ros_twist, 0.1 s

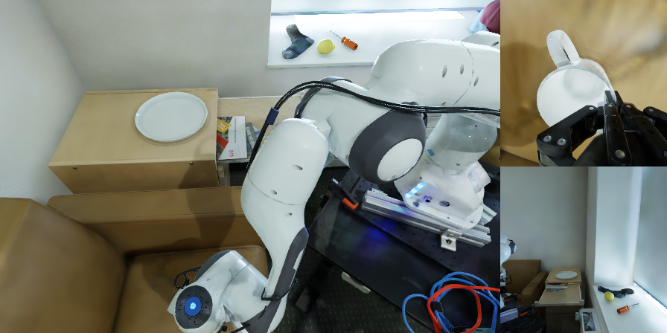R 253 601 -119, 2 -3 -100, -80 59 -3, 6. Camera 112 624 761, 37 -47 -80, -79 -62 0

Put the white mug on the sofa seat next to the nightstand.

twist: {linear: {x: -0.004, y: -0.004, z: 0.004}, angular: {x: 0.00, y: 0.00, z: 0.00}}
gripper: {position: 0.000}
